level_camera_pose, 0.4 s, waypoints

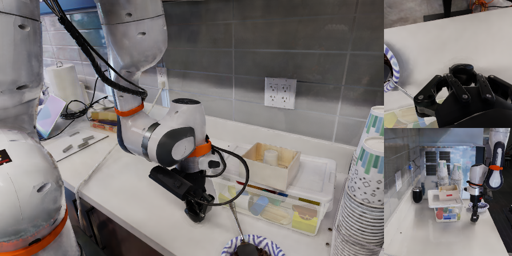R -30 524 565, -1 100 -2, -68 0 73, 44. Camera 552, -3 41 91, 100 8 0
R493631391499600498432500573044

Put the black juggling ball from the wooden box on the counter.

R492631390500600500433500574004
